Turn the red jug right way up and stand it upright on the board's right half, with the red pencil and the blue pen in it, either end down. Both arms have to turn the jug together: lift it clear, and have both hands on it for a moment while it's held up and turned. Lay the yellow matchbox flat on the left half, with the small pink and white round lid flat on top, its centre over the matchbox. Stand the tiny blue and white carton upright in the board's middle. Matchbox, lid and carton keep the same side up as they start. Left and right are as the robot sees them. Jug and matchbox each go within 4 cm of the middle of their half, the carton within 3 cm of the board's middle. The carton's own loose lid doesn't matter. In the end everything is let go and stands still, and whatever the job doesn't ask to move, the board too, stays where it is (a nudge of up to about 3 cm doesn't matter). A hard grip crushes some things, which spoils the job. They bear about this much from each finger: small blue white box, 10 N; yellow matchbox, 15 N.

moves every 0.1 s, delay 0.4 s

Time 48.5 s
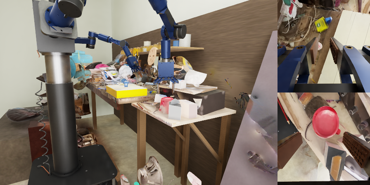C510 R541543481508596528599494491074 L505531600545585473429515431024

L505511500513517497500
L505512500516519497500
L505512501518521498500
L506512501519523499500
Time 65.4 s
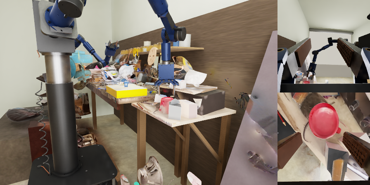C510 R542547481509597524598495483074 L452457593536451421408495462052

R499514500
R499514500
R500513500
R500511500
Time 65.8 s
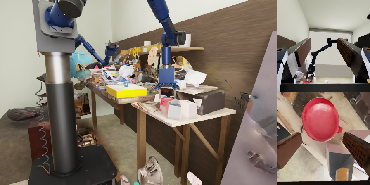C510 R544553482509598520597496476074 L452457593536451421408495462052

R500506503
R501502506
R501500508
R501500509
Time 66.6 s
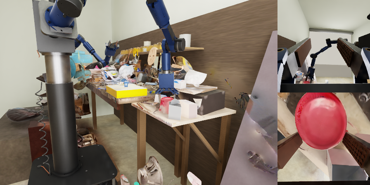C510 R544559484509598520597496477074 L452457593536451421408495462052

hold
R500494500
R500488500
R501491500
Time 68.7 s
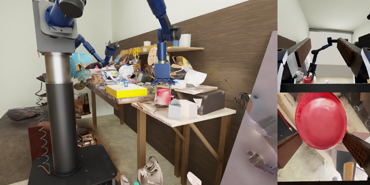C510 R538546485508598520597496477074 L452457593536451421408495462052

R495493500
R495493500
R493490499
R496493499
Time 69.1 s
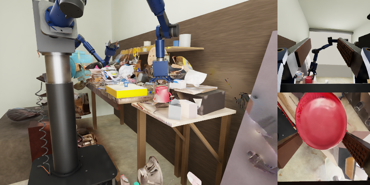C510 R535542485508598520597496477074 L452457593536451421408495462052

R496493500
R493491500
R495494500
R495493499
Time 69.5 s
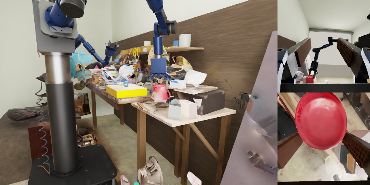C510 R533539485508598520597496477074 L452457593536451421408495462052

R493490499
R496493500
R496493500
R493491500
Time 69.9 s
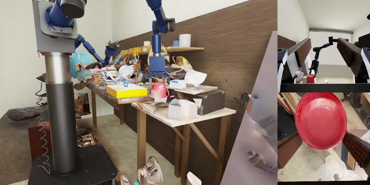C510 R530536485508598520597496477074 L452457593536451421408495462052

R495493500
R495493500
R493490499
R495493500
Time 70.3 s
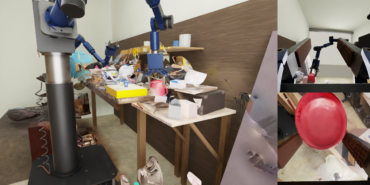C510 R528533484509598520597496477074 L452457593536451421408495462052

R499498500
hold
hold
hold
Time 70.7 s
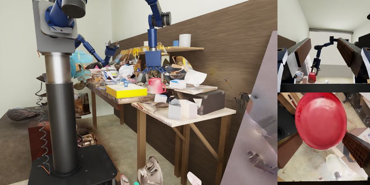C510 R525530484509598520597496477074 L452457593536451421408495462052

R500499502501501500490
R499495509502503501490
R497490518503505502490
R495486527505507502490
R493481535507508503490
R491475541508510504490
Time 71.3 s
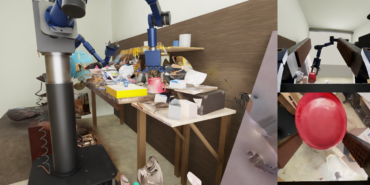C510 R525529485509597521597497475074 L452457593536451421408495462052

R488470546508512505490
R484466551509512507490
R480461554510512508490
R476458554510513509490
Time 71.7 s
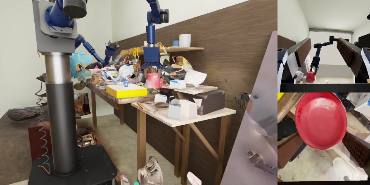C510 R522522497507596528593503464074 L452457593536451421408495462052

R471455555510514510490
R467452554509514511490
R462450552508513511490
R459450549508513512490
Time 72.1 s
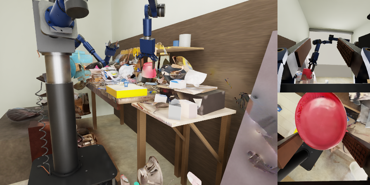C510 R515507519503592540583520447074 L452457593536451421408495462052

R456450545507512513490
R453451540506512514490
R451453536505511514490
R450456532504510513490
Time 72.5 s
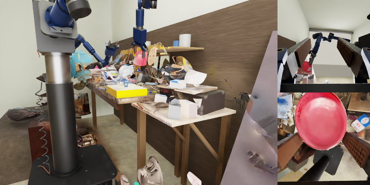C510 R501487541498586551564541434073 L452457593536451421408495462052

R450459527503510513490
R452462522503509512490
R454467518502507511490
R457472515501506510490
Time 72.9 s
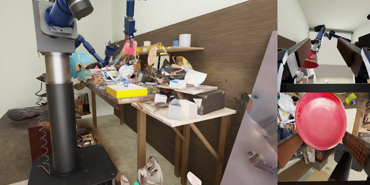C510 R481467557490580559539558428073 L452457593536451421408495462052

R462476512500506509490
R467480508500505508490
R473485506500504506490
R481490504500503504490
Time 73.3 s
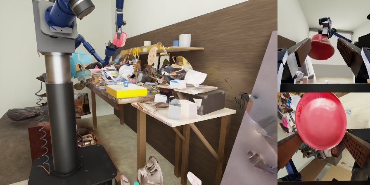C510 R461452566484576563518565427073 L452457593536451421408495462052

R489494502
R496497501
hold
hold
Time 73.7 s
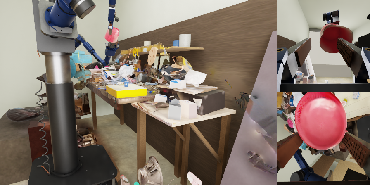C510 R448444569481574565505567426073 L452457593536451421408495462052

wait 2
L502497496500500500484
L503494492500500500484
L503493490500500499488
L504494490
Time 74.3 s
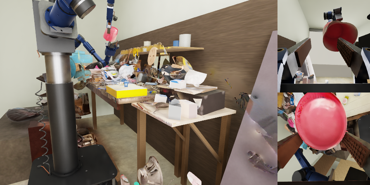C510 R446443570480573565504567426073 L452457593536451421408495462052

L504494491
L503494492
L502496494
L502496494
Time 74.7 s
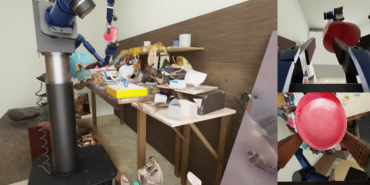C510 R446443570480573565504567426073 L454455590536451421408495461035

L502496494
L502497495
L502497496
L502497496
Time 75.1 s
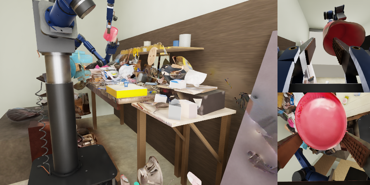C510 R446443570480573565504567426073 L455453588536451421408495461035

L502498496
L501498496
L501498497
L501498497
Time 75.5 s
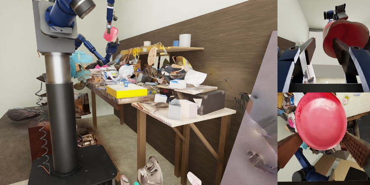C510 R446443570480573565504567426073 L456452586536451421408495461035

L501498497
L501499498
L501499498
L501499498
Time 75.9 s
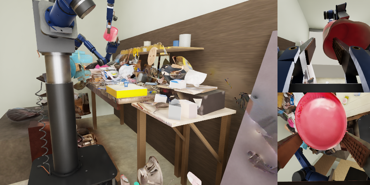C510 R446443570480573565504567426073 L457451584536451421408495461035

L501498498
L501498498
L501499498
L501499498
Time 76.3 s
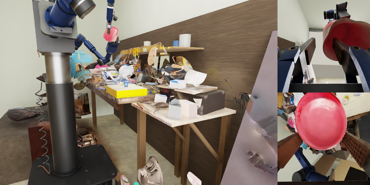C510 R446443570480573565504567426073 L457450583536451421408495461035

L500499498
L500499498
L501499498
L501498498
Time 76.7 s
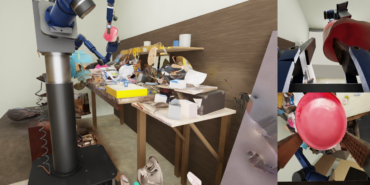C510 R446443570480573565504567426073 L458450582536451421408495461035

L501499499
L500500499501500500465
L500500499501500500465
L500499500500500500476
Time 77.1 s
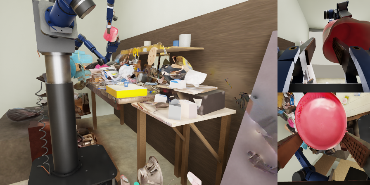C510 R446443570480573565504567426073 L458449582536451421408495461035

L500500500500500501492
L500500500500500501492
L500500501499500500492
hold
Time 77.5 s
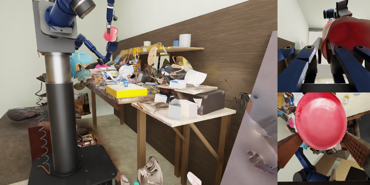C510 R446443570480573565502567425073 L458449581536451420408496461008

hold
hold
hold
R500501500504500503504 L500500500505500503493
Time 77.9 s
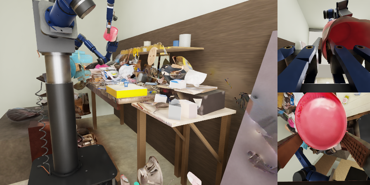C510 R446443570480573565503567426073 L458449581536451420408496461008

R500501499508500506500 L499500501509500506493
R502502498510501507500 L499498502510499505494
R502502498510501507500 L499498502510499505494
R502502498509501508500 L499497502511500505494
R502502499509501508500 L499498502511500505494
